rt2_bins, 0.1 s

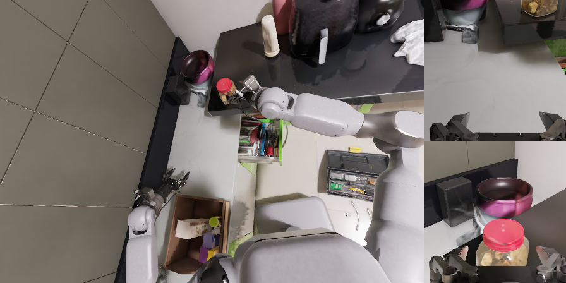R 699 64 171, 75 47 -46, 53 -85 0, 88. L 417 433 54, 73 -32 -60, -41 -91 0, 88. Camera 149 -43 848, 41 31 -86, -13 -91 -39

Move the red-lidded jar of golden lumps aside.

0 134 133 123 128 128 128 0 128 128 128 128 128 128 0
